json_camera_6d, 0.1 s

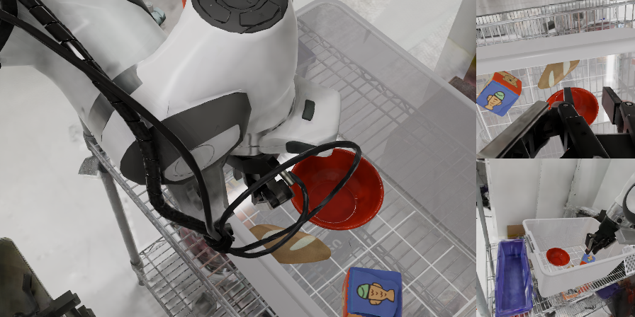R 15 31 725, 4 43 90, -54 -75 38, 36. Camera 907, 0 -55 -83
{"arm": {"position": [0.015, 0.031, 0.725], "rotation": [-0.840, 0.504, -0.200, -0.541, -0.751, 0.378], "gripper": 0.036}}

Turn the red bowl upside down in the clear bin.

{"arm": {"position": [0.060, 0.035, 0.759], "rotation": [-0.831, 0.515, -0.211, -0.556, -0.774, 0.303], "gripper": 0.036}}
